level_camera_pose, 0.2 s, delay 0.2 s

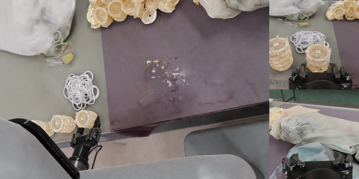R 202 624 244, -39 59 71, 88 2 47, 88. L -641 845 104, -17 57 81, 98 -1 21, 58. Camera 848, -47 86 20, 88 48 0
R550656311461559571588502547088 L340711276483557581598499521058

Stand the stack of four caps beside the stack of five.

L340711275482557580598500522088
